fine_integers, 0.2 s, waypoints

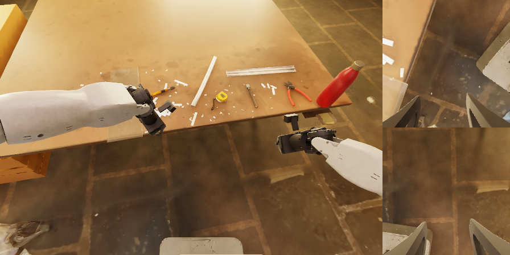R 505 -310 123, 43 8 -90, 17 -98 0, 46. L 559 206 140, 7 -10 -99, -82 -58 0, 50. Base. Head 0 58. Camera 159 63 809, 52 0 -85, 0 -100 0
50470,-30988,12284,-30132,-2649,-6859,4573,55854,20610,14010,27346,-14151,1701,4955,0,0,0,0,10070

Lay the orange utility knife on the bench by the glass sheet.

50469,-30993,12278,-30142,-2649,-6836,4481,55855,20608,14010,27323,-14151,1718,4908,989,229,-19,0,10094
